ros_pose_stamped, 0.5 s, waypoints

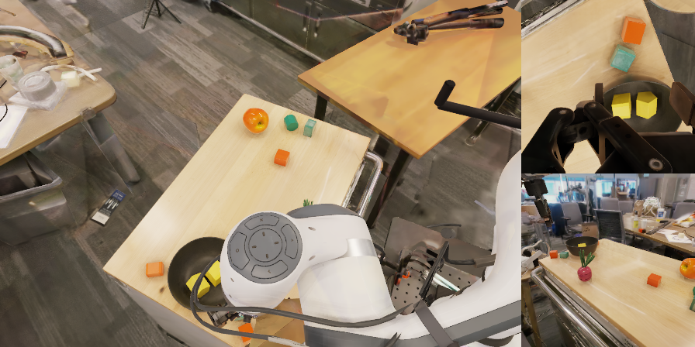R 445 244 171, 12 -8 -99, 48 88 -1, 65. Camera 345 392 815, 26 -52 -81, -89 -45 0
pose: {position: {x: 0.4452, y: 0.2437, z: 0.1713}, orientation: {x: 0.248, y: 0.966, z: -0.024, w: 0.067}}
gripper: {position: 0.0652}

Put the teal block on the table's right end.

pose: {position: {x: 0.4682, y: 0.2351, z: 0.0161}, orientation: {x: 0.308, y: 0.948, z: -0.024, w: 0.073}}
gripper: {position: 0.0656}
